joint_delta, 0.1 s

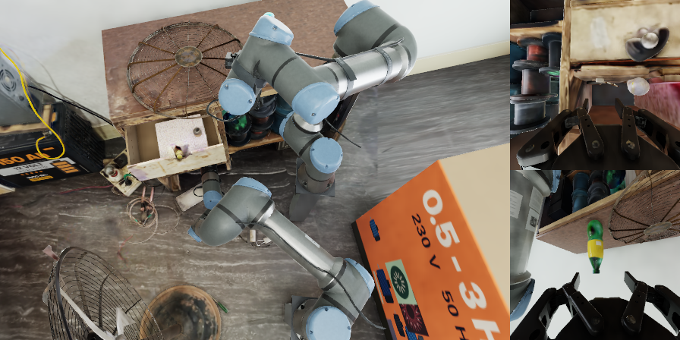R joints -48 -67 -92 -163 54 -26, 263 -432 851, -7 -86 -50, 100 -8 0, 88. L joints -123 -170 -78 47 52 -168, 499 -415 252, 27 -92 -28, 96 28 0, 56. Camera 213 202 1499, 3 -39 -92, -100 -9 0

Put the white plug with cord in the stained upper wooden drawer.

R500500500500500500499 L472443586485553476499
